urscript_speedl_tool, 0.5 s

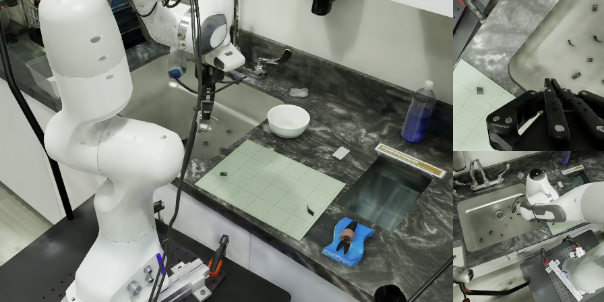R -48 739 1063, -8 100 -2, -2 2 100, 6. Camera 830, 1 63 78, 100 -1 0

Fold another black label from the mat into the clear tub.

speedl(in_tool([0.200, 0.202, -0.010, 0.02, 0.12, -0.58]), a=5)
rq_move(254)
